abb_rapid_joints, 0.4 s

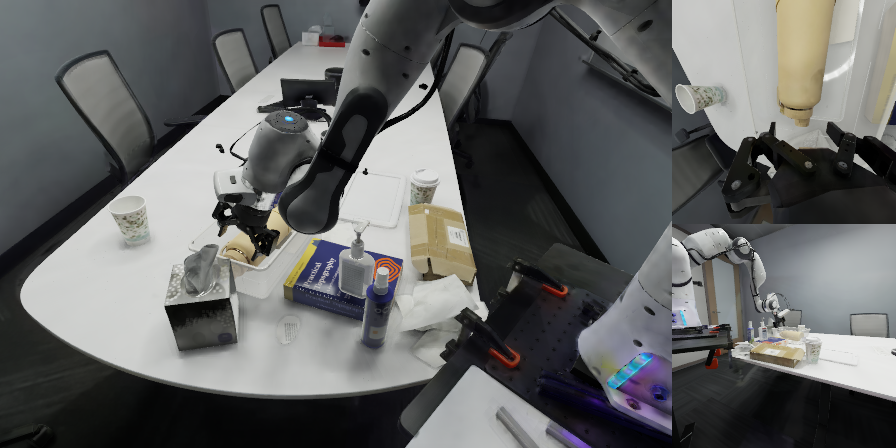R joints 8 54 5 -101 -28 179 -74, 690 222 109, 38 15 -91, -86 -31 -41, 88. Camera 91 543 641, 56 -59 -58, -71 -70 3
MoveAbsJ [8.4,54.4,5.5,-100.9,-27.7,178.7,-73.8], vmax, fine, tool0;
g_MoveTo 88.2;

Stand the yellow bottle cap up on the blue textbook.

MoveAbsJ [9.2,56.6,4.7,-98.1,-28.1,178.4,-73.1], vmax, fine, tool0;
g_MoveTo 87.7;
